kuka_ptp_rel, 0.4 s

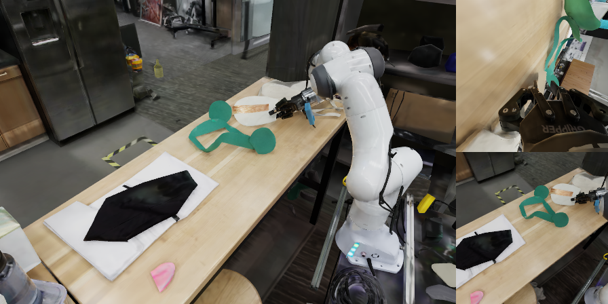R joints -33 38 -35 -103 84 93 -66, 482 -438 62, 75 48 -46, 21 50 84, 40. Camera 132 776 838, 34 -70 -63, -90 -44 1

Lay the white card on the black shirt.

PTP_REL {A1 0.02, A2 0.00, A3 0.00, A4 -0.11, A5 0.00, A6 0.06, A7 -0.10}
GRIP(39.9)
